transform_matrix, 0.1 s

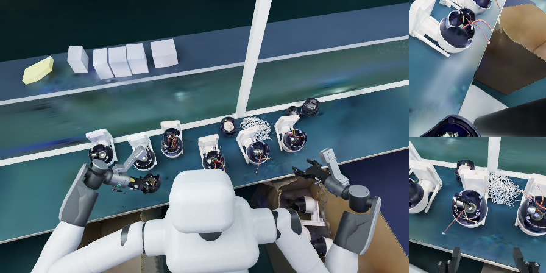R 259 -428 290, 76 32 -57, 37 -93 -2, 70. L 237 217 246, 1 -63 -78, -81 -46 37, 9. Camera -131 18 1223, 53 -4 -85, -9 -100 -1
right matrix: 0.537 0.369 0.759 0.259 0.192 -0.929 0.317 -0.428 0.822 -0.025 -0.570 0.290; gripper: 0.070
left matrix: 0.588 -0.809 0.008 0.237 -0.625 -0.460 -0.630 0.217 0.513 0.365 -0.776 0.246; gripper: 0.009

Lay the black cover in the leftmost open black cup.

left matrix: 0.562 -0.826 0.042 0.252 -0.597 -0.440 -0.670 0.214 0.572 0.352 -0.741 0.246; gripper: 0.000
